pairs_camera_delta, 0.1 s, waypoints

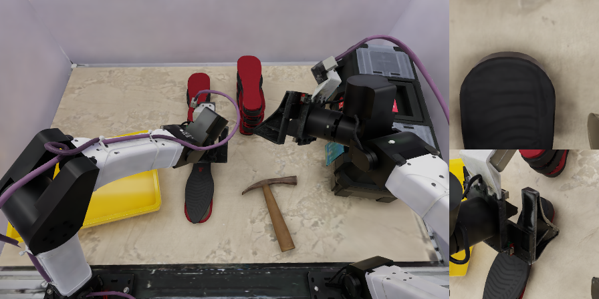R 106 -49 559, -70 -30 64, 69 -9 72, 89. L -63 11 751, 2 -13 99, 100 3 -1, 89. Camera 694, 0 -49 -87

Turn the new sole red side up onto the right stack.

R: position x=+0 y=+0 z=+0 rotation rx=-0.2 ry=+0.5 rz=+0.0 grip=+1 | L: position x=+0 y=+0 z=+0 rotation rx=+0.0 ry=-0.8 rz=-0.3 grip=-39
